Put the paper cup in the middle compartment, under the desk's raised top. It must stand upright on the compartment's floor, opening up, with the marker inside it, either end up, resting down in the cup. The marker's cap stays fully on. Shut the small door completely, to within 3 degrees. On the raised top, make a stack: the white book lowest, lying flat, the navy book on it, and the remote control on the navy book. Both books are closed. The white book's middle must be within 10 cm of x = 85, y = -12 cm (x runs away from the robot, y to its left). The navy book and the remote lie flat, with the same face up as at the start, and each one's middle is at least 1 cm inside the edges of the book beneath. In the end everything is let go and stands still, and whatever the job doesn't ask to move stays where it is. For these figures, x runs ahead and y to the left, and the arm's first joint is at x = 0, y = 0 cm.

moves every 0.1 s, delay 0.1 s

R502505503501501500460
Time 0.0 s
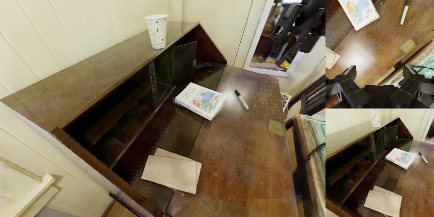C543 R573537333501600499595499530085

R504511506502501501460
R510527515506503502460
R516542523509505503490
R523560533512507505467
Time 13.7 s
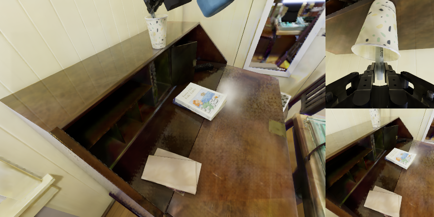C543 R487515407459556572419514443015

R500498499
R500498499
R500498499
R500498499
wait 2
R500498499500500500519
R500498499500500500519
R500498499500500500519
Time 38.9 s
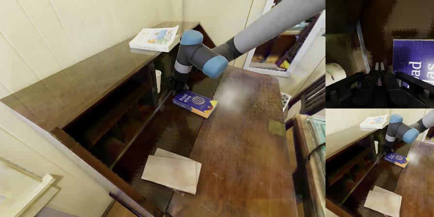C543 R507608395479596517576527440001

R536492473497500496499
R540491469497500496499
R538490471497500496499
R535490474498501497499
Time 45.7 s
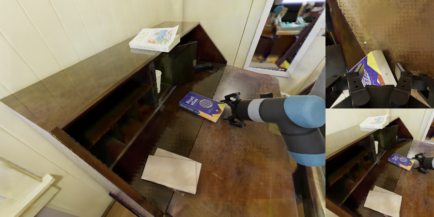C543 R558606360471565571515576437058

R511501499500502502500
R509503499
R507504498
R504504498
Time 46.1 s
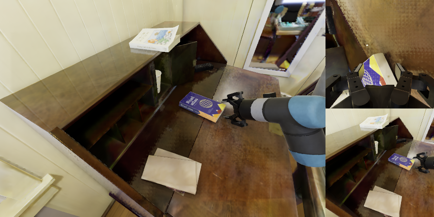C543 R561605360471563572513577437058

R503504498
R502505498
R501505498
R501505498
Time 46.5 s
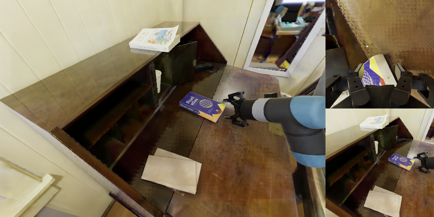C543 R561605360471563572512577437058

R500503499
R500502499
hold
hold
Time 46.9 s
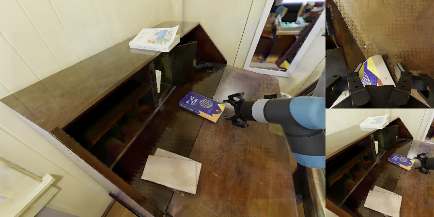C543 R561607360471564571512576436058

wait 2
R497502500
R495503500499500500500
R491503501
R488502502
R486500503
R484497504
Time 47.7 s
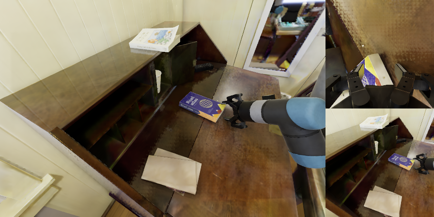C543 R560608359472565570513575435058

R483495505
R482493505
R482488505
R483484505
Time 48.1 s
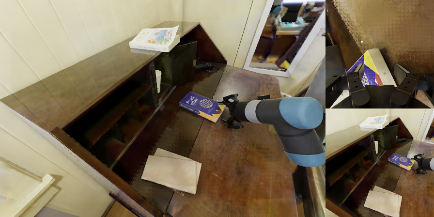C543 R557608360472566570513575435058

R480479510506497499500
R478476515511494498500
R475475519515489498500
R473474522517485499500
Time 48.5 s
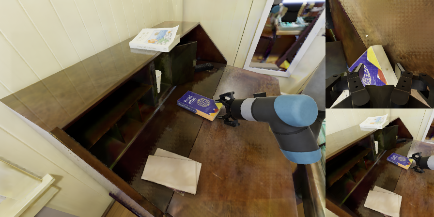C543 R552605361471564571515577437058

R473477521517481501500
R474480520516477503500
R476482518515474505500
R477484517513472507500
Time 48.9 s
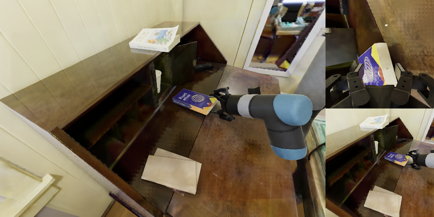C543 R546600366460554574523584451058

R478484516513471507500
R478485515512470508500
R479487515511474507500
R480488515510478507500
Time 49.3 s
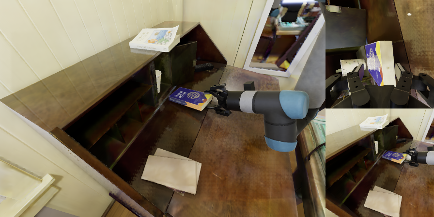C543 R540597370438544565529590467058

R482491515509485506500
R483494515507490506500
R485496514506495505500
R486497514505497504500
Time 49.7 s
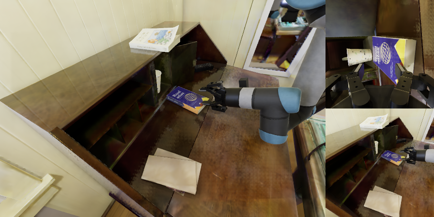C543 R536595372429537560528593475058

R490498511503499503500
R493498508502499502500
R496499504
R497499502
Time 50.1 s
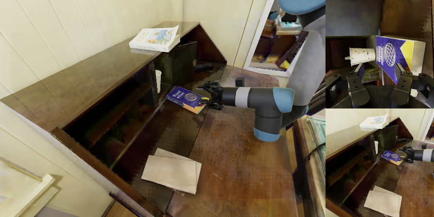C543 R533595375427534559526594478058

R498499501
hold
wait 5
R501494500500500500492
R501488500500500500492
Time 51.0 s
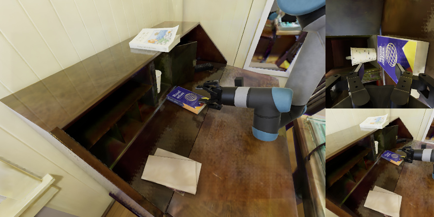C543 R533594375426533559525594479058

R498479503499500498492
R495470505498501497490
R483475517492501490500
R472483526487501484500
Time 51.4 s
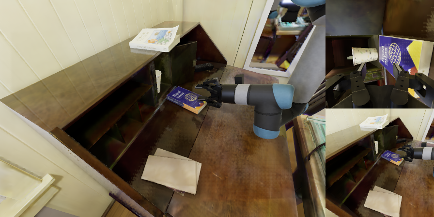C543 R532591376427535559527594478050

R459494537481502477500
R449502545477502472500
R443506550474502468500
R439507553472502466500
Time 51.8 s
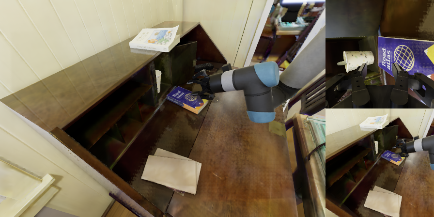C543 R523591384435554553541584465048

R442506550473501467500
R446504547475501469500
R457501537480501475500
R467498528484501481500
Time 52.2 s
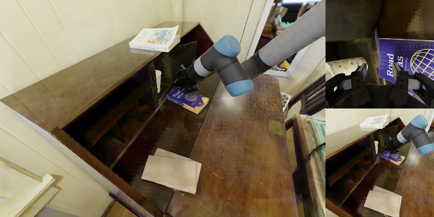C543 R510595396452578540559562449048

R480498517490501487500
R489499510494500492500
R495500505497500496500
R498500502
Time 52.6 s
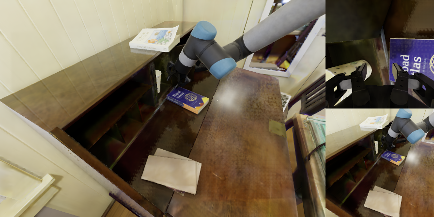C543 R503594401463587532566549443048

hold
hold
hold
hold
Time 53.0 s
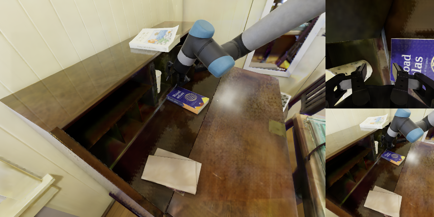C543 R503594401464588531566548442048

hold
R498507502498500498460
R496513504496500496460
R493523508495500495460
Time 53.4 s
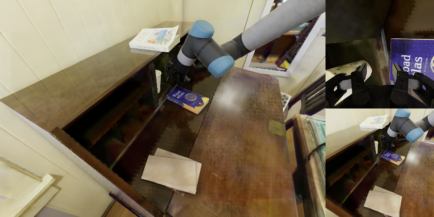C543 R503595401465588531567547442048

R490530510495500494490
R489533511496500496461
R489532510498500497475
R493524506499500498489
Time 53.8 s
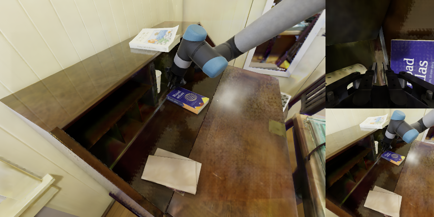C543 R501601403469591527569542440010

R497516503500500499492
R506509495499500498500
R514504488498500497500
R523501479496500496500
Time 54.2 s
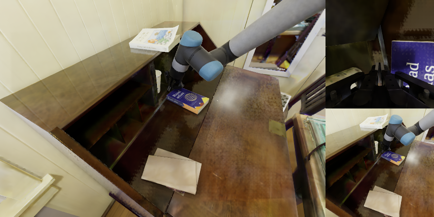C543 R500606404470592526570539440001

R531498472495500494500
R538497467493500493499
R541497464493500492499
R543496463493500492499
